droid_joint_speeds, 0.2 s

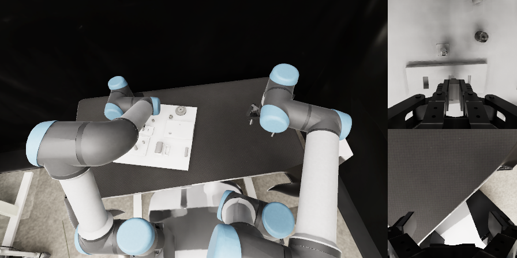R joints -205 -117 116 -89 -91 18, 323 -254 306, -2 0 -100, -68 -73 1, 85. L joints -187 -65 104 -122 -100 6, 558 274 55, -15 -15 -98, -21 -96 18, 12. Camera -118 43 1085, 51 -3 -86, -10 -99 -2

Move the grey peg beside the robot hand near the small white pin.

[0.00, 0.00, 0.00, 0.00, 0.00, 0.00, 0.00, 0.00, 0.00, 0.01, 0.00, 0.00, 0.00, 1.00]
